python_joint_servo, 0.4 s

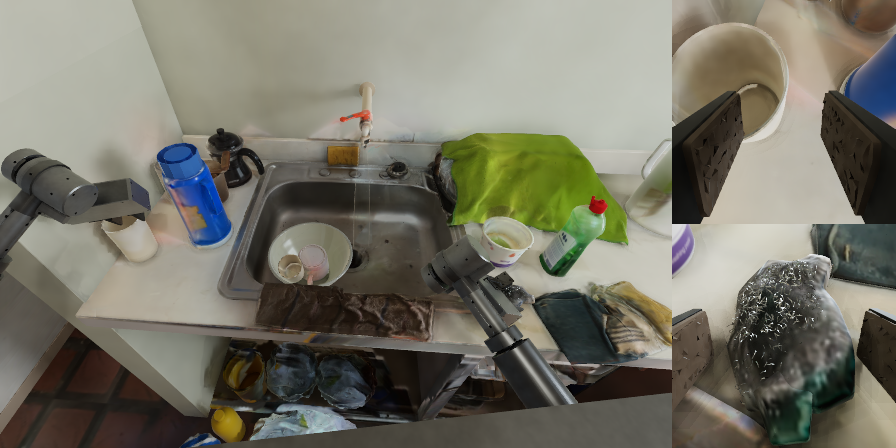R joints 105 -114 -94 -96 -51 104 83, 443 -418 20, 21 -74 -64, -96 -27 0, 74. L joints 59 87 -80 -101 -9 94 -44, 653 417 155, 54 10 -83, 18 -98 0, 39. Torso joints 403. Base. Head -6 45. Camera 84 -7 657, 70 -6 -71, -9 -100 -1
right.servo_j([1.836, -1.988, -1.647, -1.667, -0.895, 1.816, 1.450])
right.gripper.move(0.074)
left.servo_j([1.034, 1.524, -1.388, -1.768, -0.157, 1.640, -0.763])
left.gripper.move(0.039)
torso.move(0.403)
base.move(0.000, 0.000, 0.000)
head.move(-0.103, 0.786)

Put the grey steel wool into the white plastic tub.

right.gripper.move(0.061)
left.gripper.move(0.040)
head.move(-0.104, 0.785)
